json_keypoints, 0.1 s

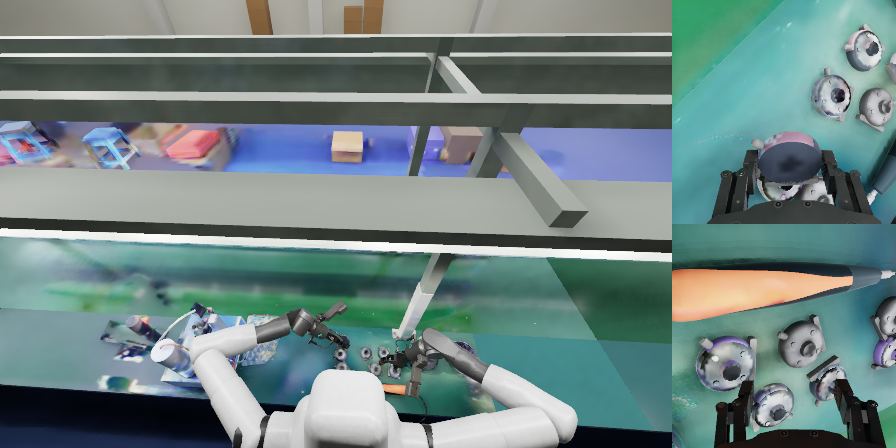R 261 -172 67, -3 48 -88, 3 88 48, 65. L 342 14 71, 5 -57 -82, -69 -61 38, 51. Camera -44 9 1203, 69 4 -72, 5 -100 -1
{"right": {"points": [265.2, -229.2, 172.7, 260.1, -208.9, 47.1, 262.4, -134.4, 87.8]}, "left": {"points": [336.8, 82.5, 169.7, 317.4, -7.7, 85.0, 367.1, 35.8, 57.5]}}

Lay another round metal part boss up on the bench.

{"right": {"points": [264.8, -235.7, 169.1, 260.3, -201.9, 46.4, 263.1, -132.2, 94.9]}, "left": {"points": [326.5, 84.4, 167.2, 319.8, -0.9, 81.6, 343.1, 14.9, 69.6]}}
